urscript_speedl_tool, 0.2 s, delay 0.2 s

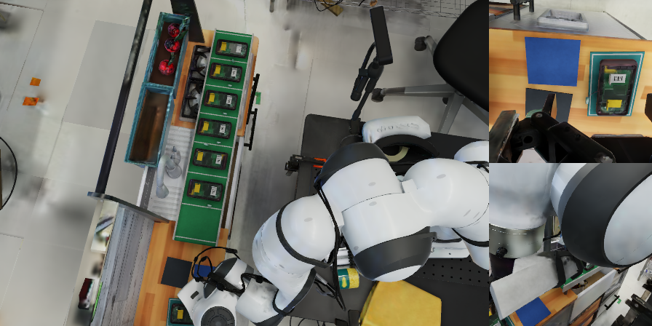R -113 1166 -116, -17 99 1, -6 0 -100, 89. Camera 1291, 0 97 25, 100 0 0

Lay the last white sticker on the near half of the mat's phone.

halt
